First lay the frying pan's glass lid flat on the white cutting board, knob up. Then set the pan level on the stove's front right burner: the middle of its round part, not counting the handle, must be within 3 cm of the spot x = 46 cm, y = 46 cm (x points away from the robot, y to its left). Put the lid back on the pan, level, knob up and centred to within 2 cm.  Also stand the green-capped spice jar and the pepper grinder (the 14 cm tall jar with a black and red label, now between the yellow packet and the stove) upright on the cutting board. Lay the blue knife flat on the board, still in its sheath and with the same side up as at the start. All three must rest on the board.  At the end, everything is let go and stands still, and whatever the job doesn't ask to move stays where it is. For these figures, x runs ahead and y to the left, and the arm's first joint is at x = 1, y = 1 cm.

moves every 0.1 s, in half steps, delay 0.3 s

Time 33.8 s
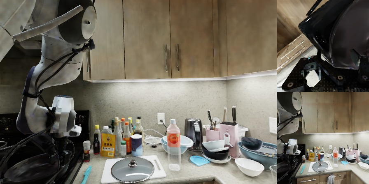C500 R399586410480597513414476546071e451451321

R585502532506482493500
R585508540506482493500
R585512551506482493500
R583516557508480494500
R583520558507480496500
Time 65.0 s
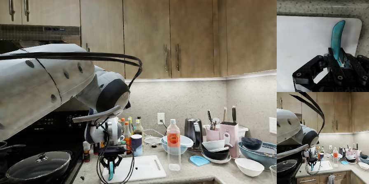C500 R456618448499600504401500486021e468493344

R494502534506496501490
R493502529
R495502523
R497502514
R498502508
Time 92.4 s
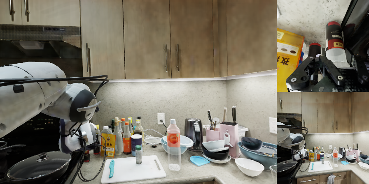C500 R404601490486579559403501476047e439502355

R499500498500500500460
R499480496
R500460492
R502436490
R503416488
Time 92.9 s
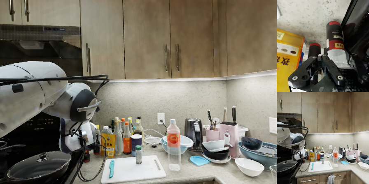C500 R404601490485579559403500476043e439501355

R502430490
R502454492
R501476494
R501490496
R500494500
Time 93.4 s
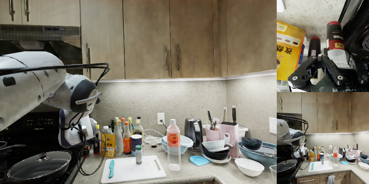C500 R404592488485579559403501475043e440494353

R499492504
R499490506
R499490506
R501492506
R501496504
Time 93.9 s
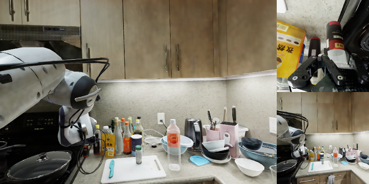C500 R404591487485580559403501475043e441492352

hold
hold
hold
hold
R516502483
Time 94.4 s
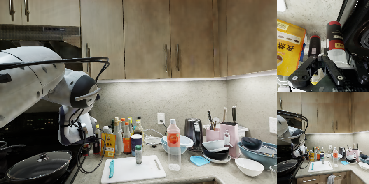C500 R404590487485579559403500476043e441491352

R531502464
R550500446
R561496432502502500490
R574494429
R580492430
R584492442
R585490452502500499490
R585490462
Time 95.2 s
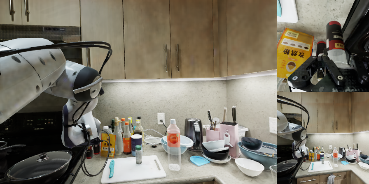C500 R414591480486580559402500478043e446486350

R581490472
R577490477504494499490
R578490481506494499490
R580492484506494499490
R579494486506494499490
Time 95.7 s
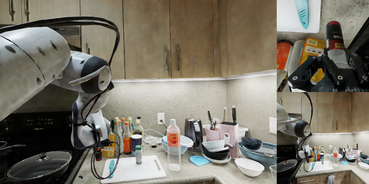C500 R432591474489581558402500482043e455481345

R579496488504494501490
R578498490504494501490
R580502492504494501490
R579504494504496499490
R552506498504494499490
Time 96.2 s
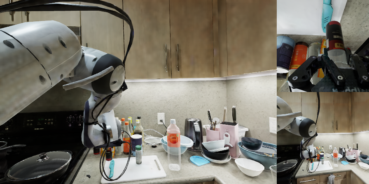C500 R450589471490580559401500483043e465481340

R545514502504494499490
R536520504504494501490
R537522507504496501490
R531518509504496499490
R522522513504496499490
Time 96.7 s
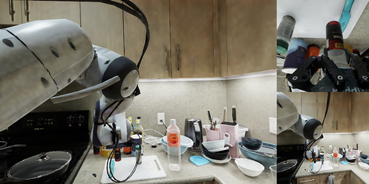C500 R463590468490580559401500483043e475483336

R510526517504496499490
R504526519504494499490
R504526519507494497490
R506526520507496497490
R506524520507496497490
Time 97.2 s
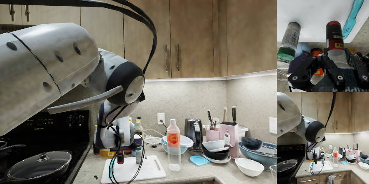C500 R468594466489581558401499484043e478486334

R507524522507496497490
R507522522507496496490
R507516522507496496490
R507512522507496496490
R507508522507496496490
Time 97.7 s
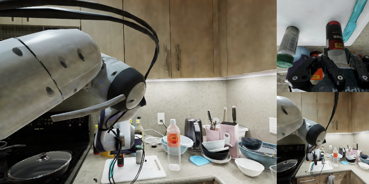C500 R468597466488581558401498483043e479488335

R506506520507496496490
R506506520507496496490
R506506520507496496490
R504504517507496496490
R503504513507498497490
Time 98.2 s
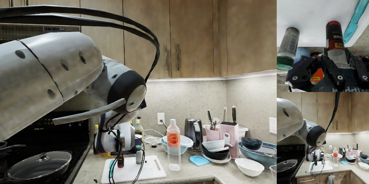C500 R468599467488581558401498483042e479490336

R500502508
hold
hold
R501502496
R501500496
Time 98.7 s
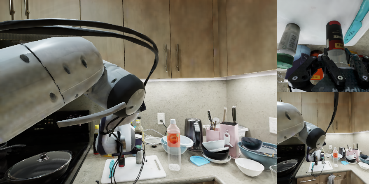C500 R468599469489579560402500482042e478492337

R501500496
R501502496
R501500496
R501500496
R501500496
R501500496
R501500496498500500538
R501500496498500500538
R501500496498500500538
R499502496500500500530
R499500496500500500521
